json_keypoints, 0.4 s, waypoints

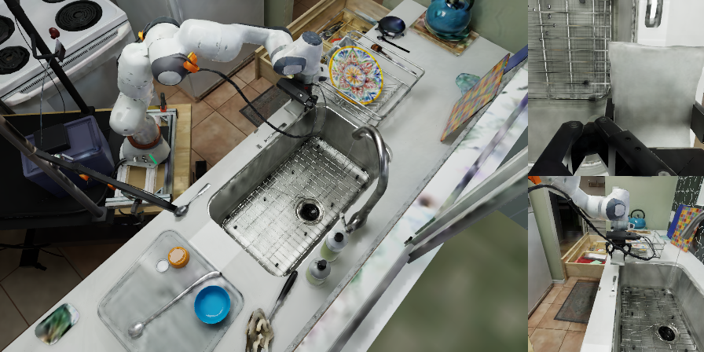R 648 47 67, -3 -1 -100, -69 72 1, 68. Camera 434 -866 1230, 3 45 -89, 100 -7 0
{"arm": {"points": [651.2, 48.3, 187.0, 678.3, 15.5, 66.5, 617.3, 78.6, 67.6]}}

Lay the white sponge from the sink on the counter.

{"arm": {"points": [637.7, 86.8, 136.1, 652.9, 69.4, 15.9, 620.6, 104.0, 16.2]}}
